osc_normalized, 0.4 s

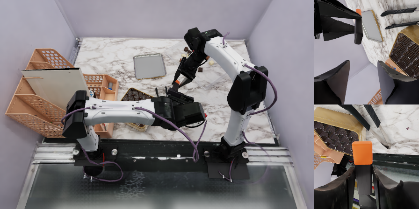R 289 -74 175, -7 41 -91, -40 -85 -35, 28. L 188 -36 222, 79 -19 -58, -51 30 -81, 50. Camera -189 15 839, 48 1 -88, 2 -100 0

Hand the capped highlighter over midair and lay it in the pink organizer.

[0.003, -0.001, 0.000, -0.001, -0.002, 0.002, 1.00, 0.110, -0.089, -0.108, 0.199, -0.052, -0.073, -0.06]
